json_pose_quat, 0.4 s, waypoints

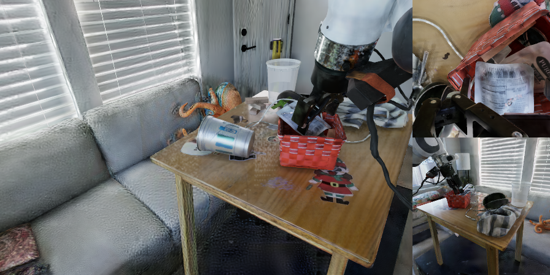R 409 95 84, 28 -24 -93, 13 97 -22, 88. Camera 143 596 346, 71 -52 -48, -62 -78 -7
{"arm": {"position": [0.409, 0.095, 0.084], "rotation": [0.149, 0.048, 0.981, -0.117], "gripper": 0.088}}

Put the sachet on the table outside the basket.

{"arm": {"position": [0.418, 0.089, 0.061], "rotation": [0.160, 0.047, 0.979, -0.116]}}
